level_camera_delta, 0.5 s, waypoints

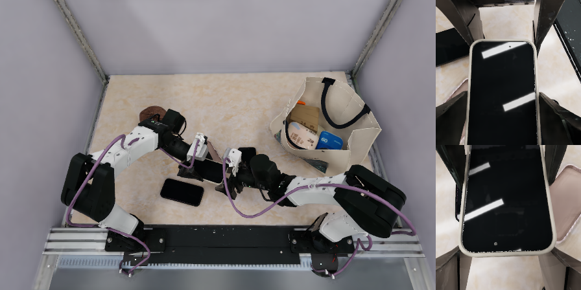R -18 860 352, -88 35 32, 37 8 93, 68. L -70 821 374, 83 48 -30, -35 2 -94, 75. Camera 955, -3 87 49, 100 4 0

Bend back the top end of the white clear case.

R493479503512498506490 L500500497497499500484
